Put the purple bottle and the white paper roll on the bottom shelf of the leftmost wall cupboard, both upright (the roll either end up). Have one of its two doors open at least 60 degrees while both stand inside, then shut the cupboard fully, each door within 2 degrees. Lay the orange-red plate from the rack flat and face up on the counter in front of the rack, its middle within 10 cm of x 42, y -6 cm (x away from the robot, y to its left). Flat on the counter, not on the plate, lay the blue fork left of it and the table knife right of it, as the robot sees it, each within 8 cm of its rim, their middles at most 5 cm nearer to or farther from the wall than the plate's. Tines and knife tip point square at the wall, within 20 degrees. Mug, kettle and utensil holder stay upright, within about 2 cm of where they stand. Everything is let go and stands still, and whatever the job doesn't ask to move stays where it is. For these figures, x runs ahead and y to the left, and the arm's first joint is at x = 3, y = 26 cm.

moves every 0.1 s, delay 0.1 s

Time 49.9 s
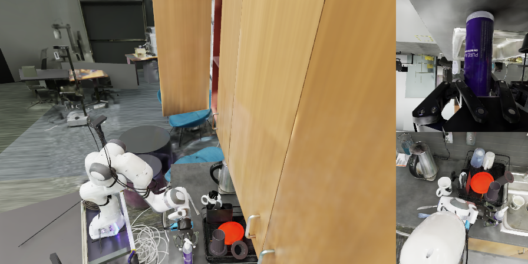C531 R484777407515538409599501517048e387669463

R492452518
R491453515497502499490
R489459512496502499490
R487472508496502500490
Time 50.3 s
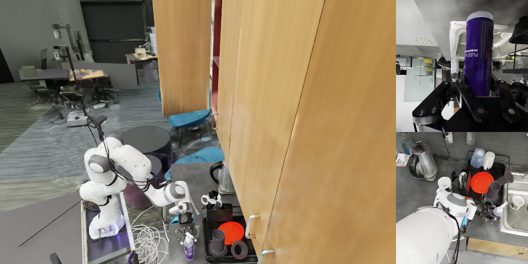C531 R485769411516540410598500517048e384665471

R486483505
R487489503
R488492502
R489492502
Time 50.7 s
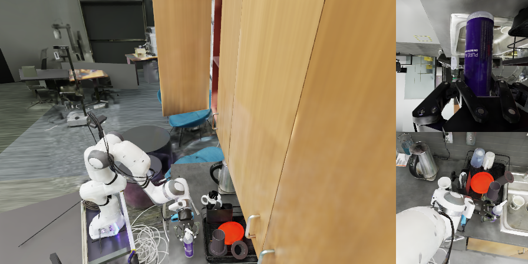C531 R485765412516539409599500517048e382664475

R490491502
R492491502
R494492502
R496494502
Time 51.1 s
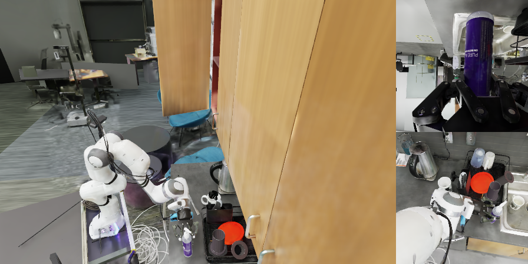C531 R483764412514538409599501516048e381663477

R498498501
hold
R501502499
R502503499
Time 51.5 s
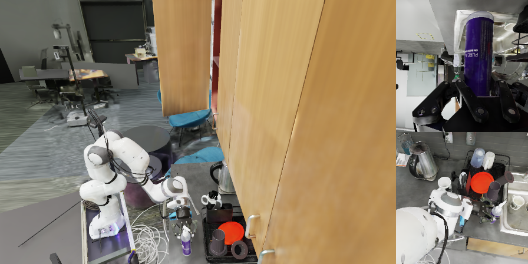C531 R482763413514537408599501516048e380662480

R502502499
R503502500
R503502500
R503497506501498500490
R504492512501496500490
R504477527500493500490
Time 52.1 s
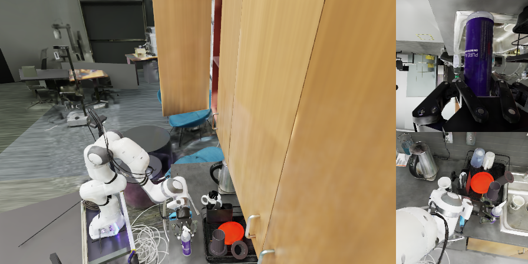C531 R482763413515538409599501517048e380662481

R502461539499490500490
R500446551497487499490
R496436558495486499490
R493431561494486498490
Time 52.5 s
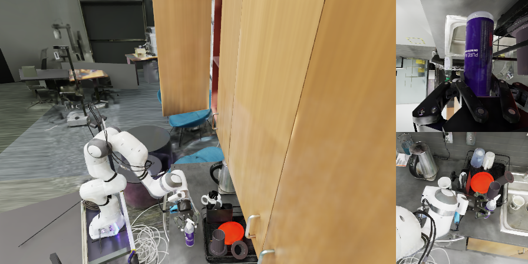C531 R487757424524542413596500527048e374661492

R491430560494486498490
R491432558495486498490
R491435556496485498490
R492439555497485499490
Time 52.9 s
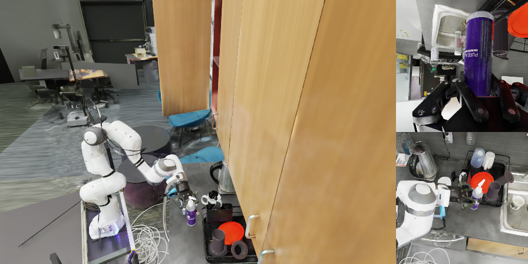C531 R489739443538540417591501542048e359663513

R492442555498486499490
R493444555499486500490
R494446556499486500490
R496447555500485500490
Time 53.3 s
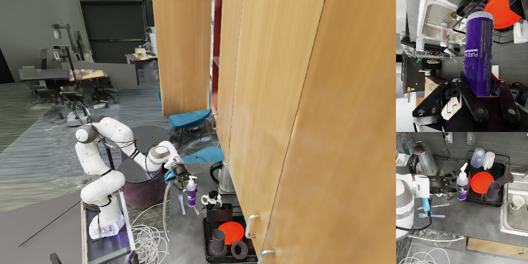C531 R489722461551538423583501556048e344667520

R498448555500485500490
R501447555500484501490
R504447555500484501490
R506447555501483501490
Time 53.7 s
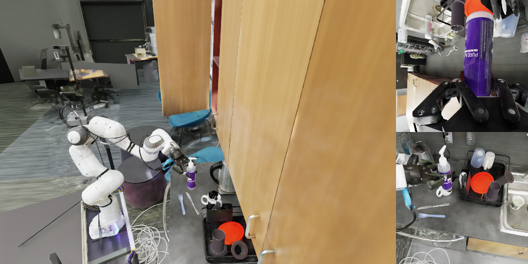C531 R489708477562536431574501567048e333669519

R508448555501483502490
R510449554501482502490
R511450555501481502490
R514452555501481503490
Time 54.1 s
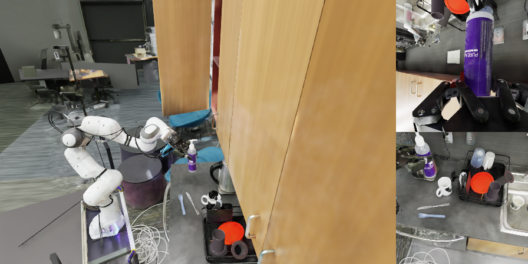C531 R491689497575535444559501581048e327669514

R516453555501480503490
R520455556501479504490
R523455556502478504490
R525456557502478505490
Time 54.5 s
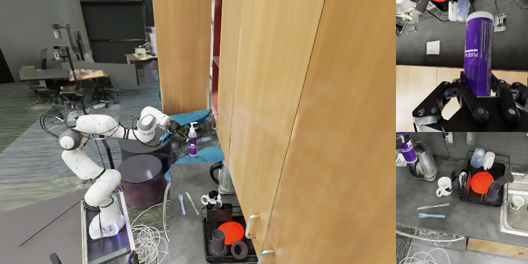C531 R492673515585534460541502591048e326668508

R527456558502477505490
R528457559501477505490
R529457560501477504490
R530457560501477504490
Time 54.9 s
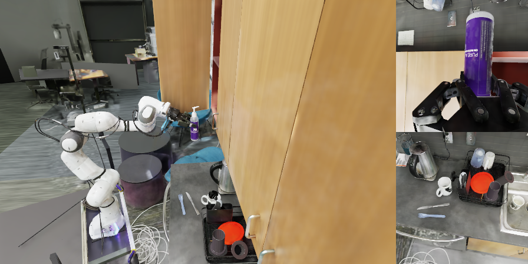C531 R495657532592534480520503598048e332664500

R531458561501477504490
R534460560500477505490
R538462560500478505490
R545472554500481505490
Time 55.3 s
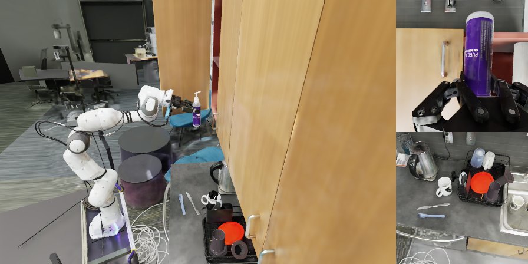C531 R499641548594534501497503600048e342661496

R550482548500485505490
R549493538500489505490
R554502532499492505490
R557506529499494505490
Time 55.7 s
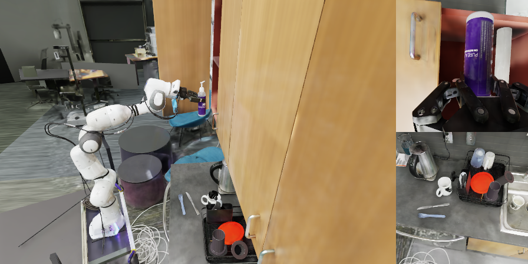C531 R507632560593533515482503598048e356659495

R557509527500496506490
R560513525500498506490
R563516523499499505490
R565518521498500505490
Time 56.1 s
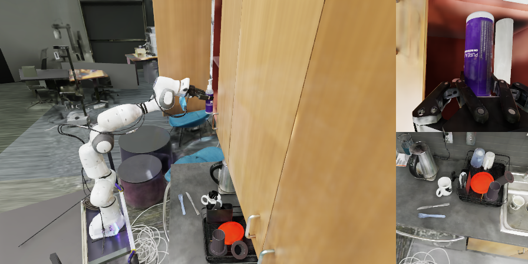C531 R519630565592534520478502597048e370660496

R555518517498500504490
R555522517499501504490
R552525516499501504490
R547526515499501504490
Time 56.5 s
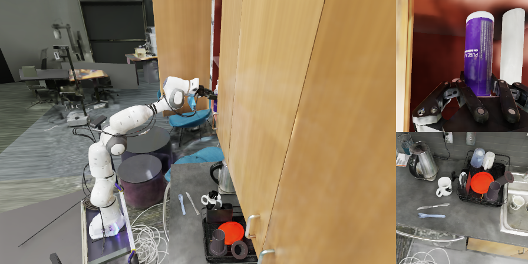C531 R530631568592534521477503597048e383664498

R539531513499501504490
R531534511498502504490
R524535509498502504490
R518530509498502504490
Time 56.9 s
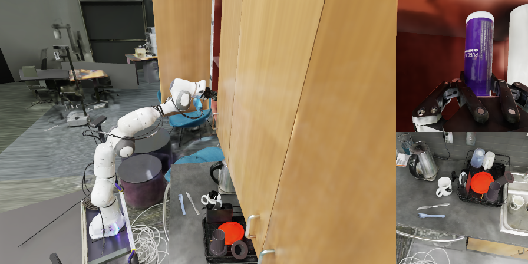C531 R540636570591535521476502597048e392668500

R515528508499502503490
R514527507499502503490
R513529507500502503490
R513529507500502503490
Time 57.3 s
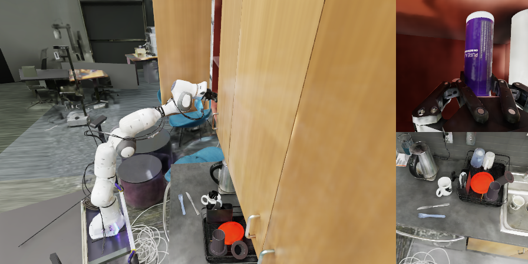C531 R541638570591536521476503597048e394668501

R512530507
R511531506
R510530506
R510529505
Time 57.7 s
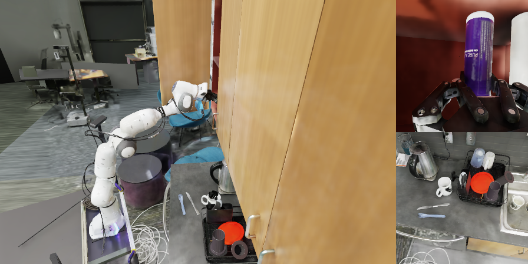C531 R542640571591536521476503597048e394668501

R510528503
R510526502
R509525502
R509524501
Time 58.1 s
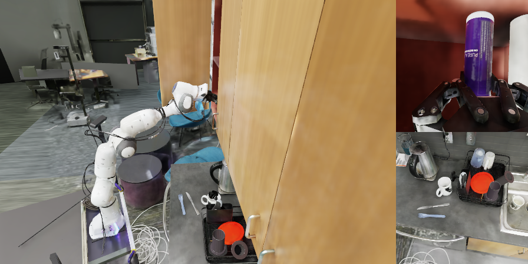C531 R542642571591536521476503597048e394668501

R509523501
R509523501
R509523501
R509520501
R507514501
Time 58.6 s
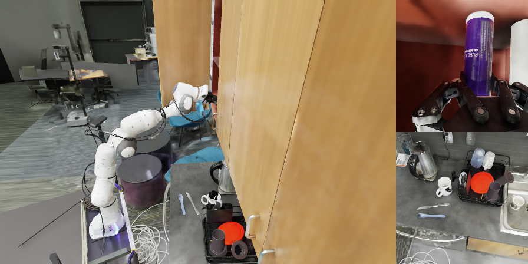C531 R543645571591537520477503597048e394669501

R504506502
R502505502
R501505502
R501505502
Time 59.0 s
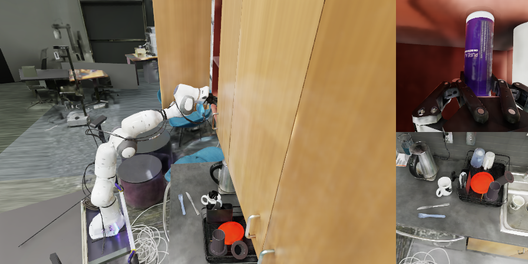C531 R544646571591537520478503598048e395669501

R501505502
R501505502
R501505502500500501526
R501505502500500501526
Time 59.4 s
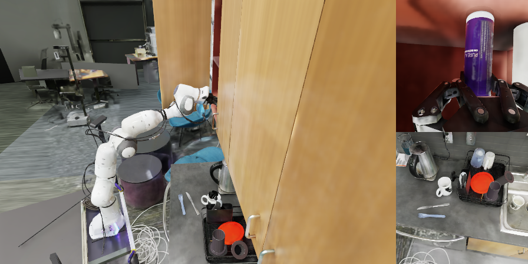C531 R544646571591537519478503598048e395669501

R501505502500500501526
R501503501500500501519
R499498499500500500510
R498494497
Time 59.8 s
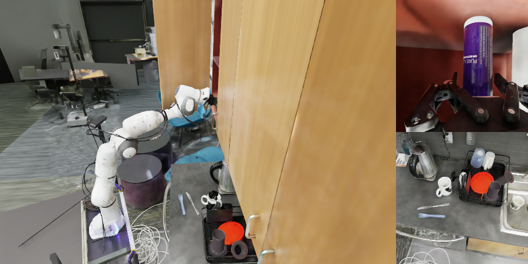C531 R545649572590538520478502597073e396669501

R498493497
R498494497
R498495498
R498497498
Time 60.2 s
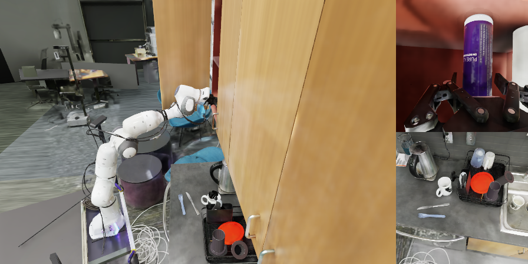C531 R545648572590538520478502597074e396669501

R498499498
R499500498
R499501498
R492501496
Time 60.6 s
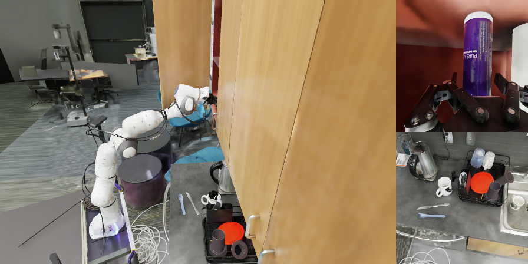C531 R544647572591537520478502597074e395669501

R484501494
R470500491
R457500489
R449500488
R443502488500500501493
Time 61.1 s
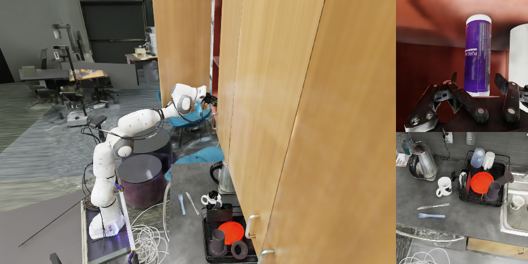C531 R540645570591537519478503598074e391667500

R441504488500501501493
R440506489501501501495
R453508491
R453509492501501500488
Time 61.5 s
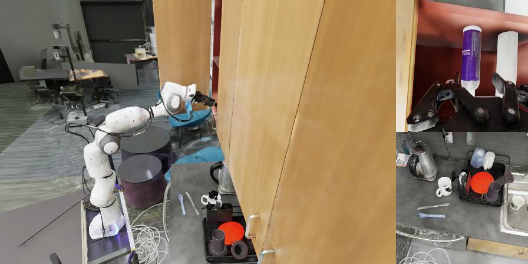C531 R524642568591538518479504598067e374661497

R453508493502502500488
R450507495502502500490
R458505496
R455504497502502499487
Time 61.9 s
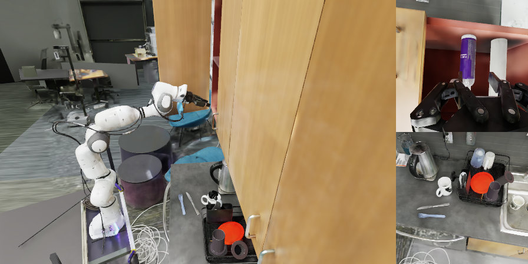C531 R512643567591537516481504598054e362659496

R453505497502502500487
R449505498502503500487
R457505498
R455505497501503501487
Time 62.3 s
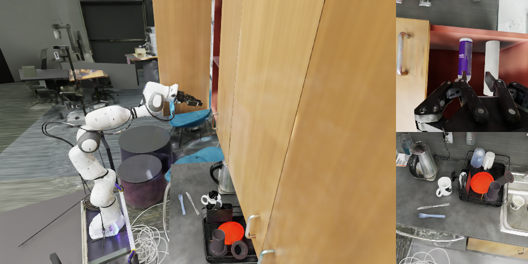C531 R501642567592536515483504598041e352659495

R453506497501503501487
R448506498501504501490
R456507499501503502500
R454506498501503502488e464509490
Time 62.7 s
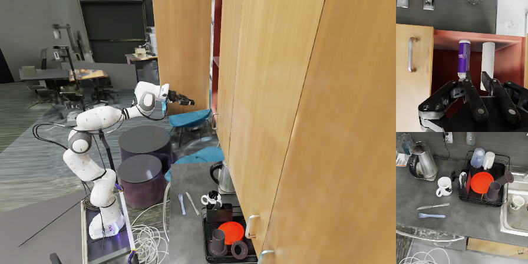C531 R488641567593534512486504599028e340661494

R452505498501503502488
R449503499501504501490
R459503498501503501500
R457501500501504501491
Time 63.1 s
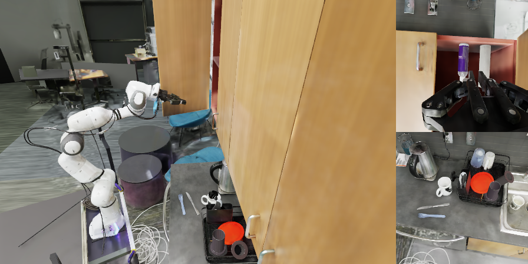C531 R475640567593534509489503599016e330664492

R456499502501505501491
R452497504501506500492
R462498505501504500500
R462494506501506500495
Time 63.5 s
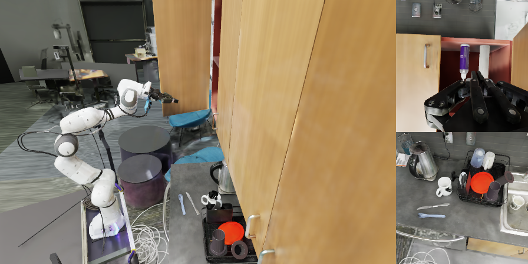C531 R465639567594534505493503600007e323666492

R462492507502507500495
R459488509502509500500
R469487509501507500500
R462477513501510499500
